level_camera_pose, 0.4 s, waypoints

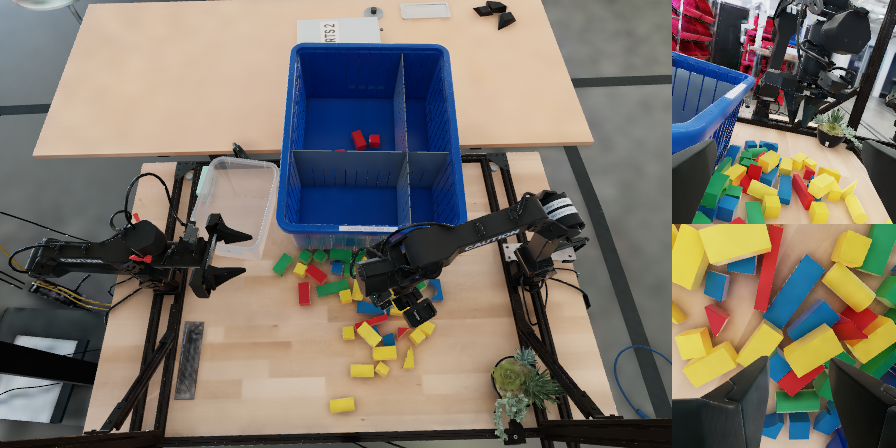R 116 869 259, -10 99 3, -50 -8 86, 30. L -207 792 318, 100 -5 -1, -2 -23 -97, 80. Camera 1026, -1 90 44, 100 1 0
R529717315490599503450492586030 L448698330600495499498477403080

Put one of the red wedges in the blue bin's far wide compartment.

R537739299499600500434499575029 L448698329
